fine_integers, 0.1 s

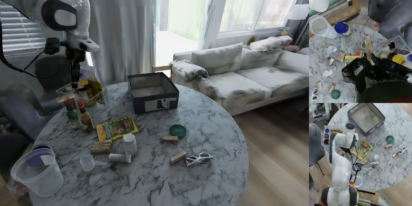R 520 121 249, -25 16 -95, 48 88 2, 24. Camera 231 -515 567, 67 47 -57, 57 -82 0
52045,12092,24870,-6983,-27641,-1399,2445

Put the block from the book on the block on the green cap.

51472,11877,24589,-7350,-27712,-1015,1
